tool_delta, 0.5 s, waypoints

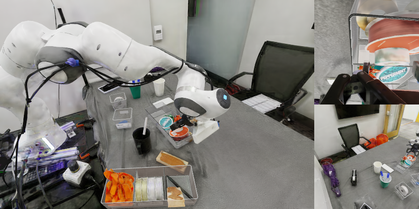R 67 549 602, -37 78 51, -82 -1 -57, 67. Camera 621, -4 57 82, 100 7 0

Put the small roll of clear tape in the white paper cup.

R508502509499504497499
